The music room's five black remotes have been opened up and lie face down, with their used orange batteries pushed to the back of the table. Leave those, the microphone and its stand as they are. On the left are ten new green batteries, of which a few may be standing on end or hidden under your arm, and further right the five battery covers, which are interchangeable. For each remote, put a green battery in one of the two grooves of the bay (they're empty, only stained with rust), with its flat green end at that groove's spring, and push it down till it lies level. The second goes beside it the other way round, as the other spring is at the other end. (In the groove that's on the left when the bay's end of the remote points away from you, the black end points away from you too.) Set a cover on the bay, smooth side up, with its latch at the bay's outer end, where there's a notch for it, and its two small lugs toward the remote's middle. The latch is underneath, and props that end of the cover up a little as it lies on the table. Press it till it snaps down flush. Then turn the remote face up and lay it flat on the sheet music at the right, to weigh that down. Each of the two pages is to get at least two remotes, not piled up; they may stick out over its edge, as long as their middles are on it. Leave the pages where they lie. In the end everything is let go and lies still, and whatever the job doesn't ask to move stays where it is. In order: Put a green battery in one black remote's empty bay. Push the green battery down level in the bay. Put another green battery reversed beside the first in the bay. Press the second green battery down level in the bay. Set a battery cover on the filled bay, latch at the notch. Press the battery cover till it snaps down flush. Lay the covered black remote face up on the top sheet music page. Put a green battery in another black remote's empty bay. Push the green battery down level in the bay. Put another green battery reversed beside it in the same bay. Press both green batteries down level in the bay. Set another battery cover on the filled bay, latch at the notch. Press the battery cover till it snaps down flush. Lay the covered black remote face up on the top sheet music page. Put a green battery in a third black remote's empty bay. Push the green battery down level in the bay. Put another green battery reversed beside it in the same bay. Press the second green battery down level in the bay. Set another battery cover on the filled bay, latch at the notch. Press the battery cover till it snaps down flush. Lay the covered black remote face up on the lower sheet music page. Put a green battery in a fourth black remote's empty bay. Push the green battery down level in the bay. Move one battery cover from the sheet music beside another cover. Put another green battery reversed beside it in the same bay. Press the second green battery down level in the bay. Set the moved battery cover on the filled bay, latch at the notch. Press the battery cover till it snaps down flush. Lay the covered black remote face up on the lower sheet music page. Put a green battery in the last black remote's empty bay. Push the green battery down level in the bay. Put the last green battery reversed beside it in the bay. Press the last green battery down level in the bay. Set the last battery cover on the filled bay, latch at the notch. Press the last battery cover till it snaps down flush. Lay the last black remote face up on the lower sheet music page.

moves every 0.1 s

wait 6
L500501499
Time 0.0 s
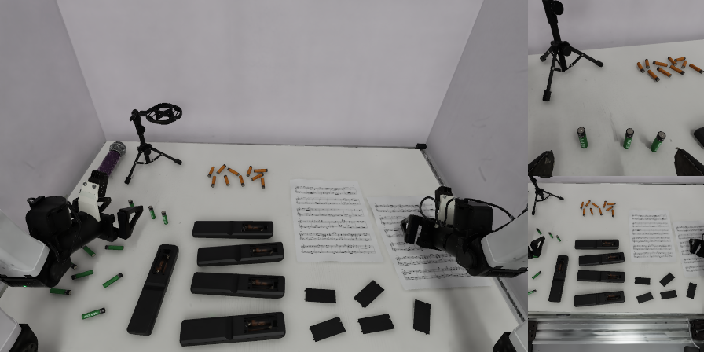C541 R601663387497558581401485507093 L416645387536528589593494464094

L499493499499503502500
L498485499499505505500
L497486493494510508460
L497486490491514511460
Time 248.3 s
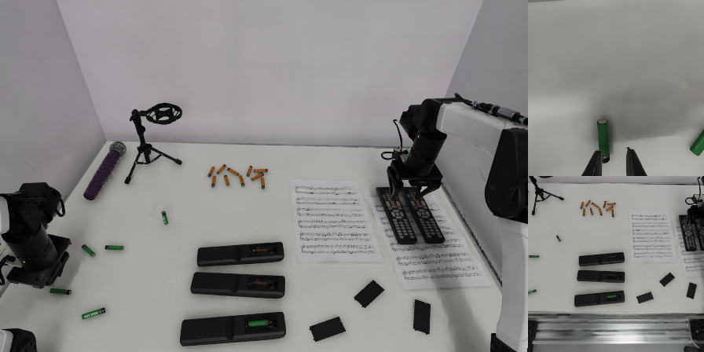C541 R591649399501600504400501496062 L388660345483598512513490599021

L488504496500497502500
L491504494499497502500
L492503492499497502500
L493502491499498502500
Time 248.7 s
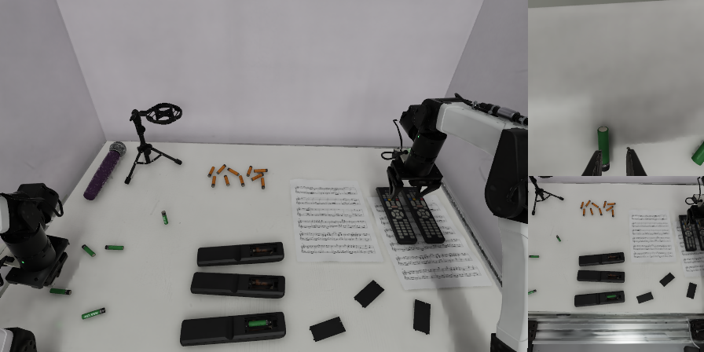C541 R591649399501600504400501496062 L387661345483598511512491599021

L493501492499498502500
L494501493
L494501493
L494501493
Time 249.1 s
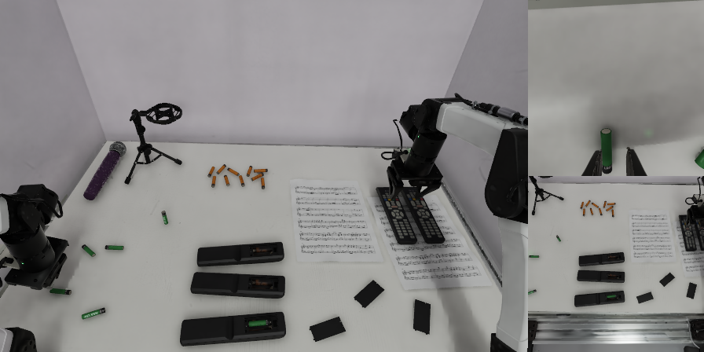C541 R591649399501600504400501496062 L386661344482598510511492599021

L495500494
L496498497
L498497499
hold
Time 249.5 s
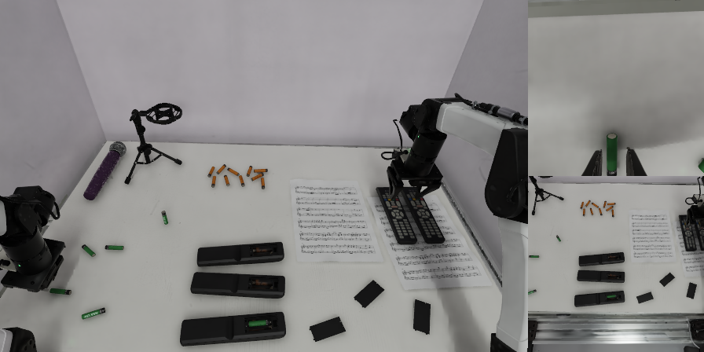C541 R591649399501600504400501496062 L385661343481598510510491599021

hold
hold
hold
L503502499499501498500
L505504499498502497500
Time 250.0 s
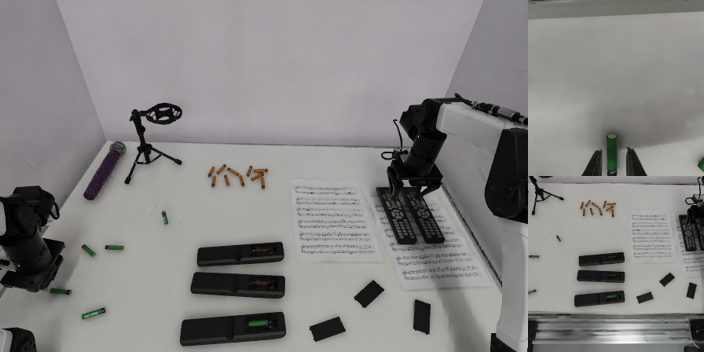C541 R591649399501600504400501496062 L385661343481598511510491599021

L505509500497501497500
L504513500496501497500
L504514500495501496500
L504513502496501497500
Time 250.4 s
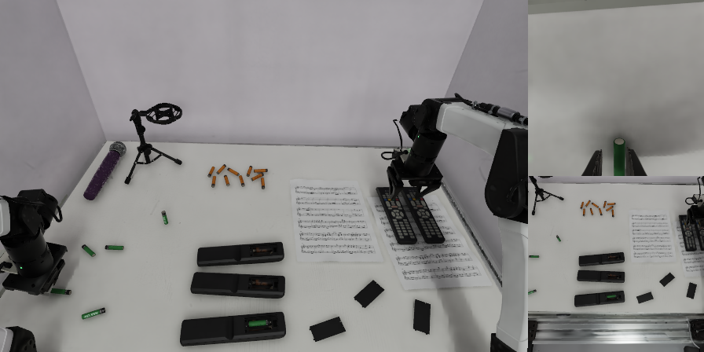C541 R591649399501600504400501496062 L385664342481598505511497599021

L504511504498500497500
L504511505498500497500
L504511505498500497500
L504510504498500497500
